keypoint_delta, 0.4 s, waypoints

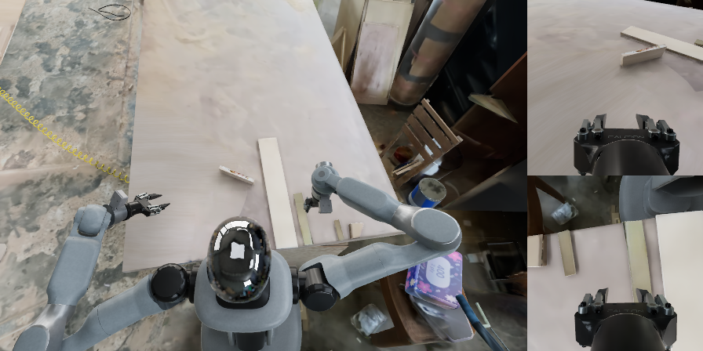R 228 1131 416, 1 100 -2, -100 1 1, 50. L -394 1065 439, 48 71 52, 73 1 -68, 53. Camera 1996, 1 89 46, 100 -1 0

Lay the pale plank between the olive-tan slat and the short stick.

R617471526496500472500499533 L598494591474535424531526451
